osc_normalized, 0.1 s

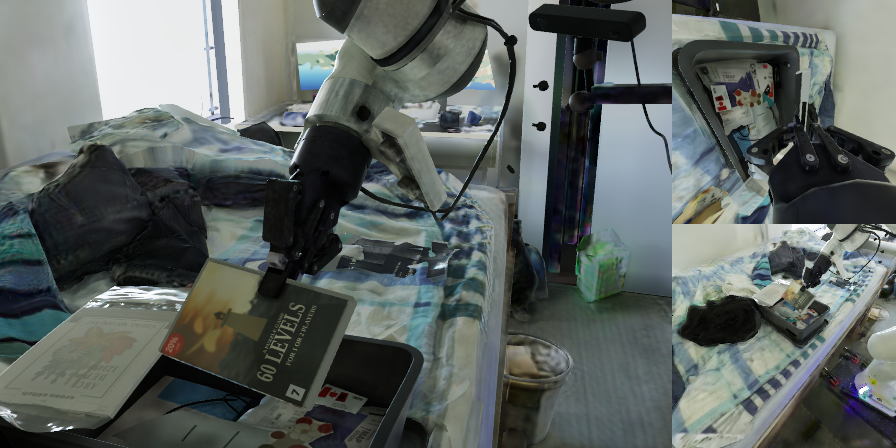R 464 10 246, 8 74 -67, 13 66 74, 11. Camera 206 490 521, 35 -86 -36, -92 -38 0

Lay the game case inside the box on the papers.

[0.008, 0.023, -0.002, -0.004, 0.004, 0.021, 1.00]
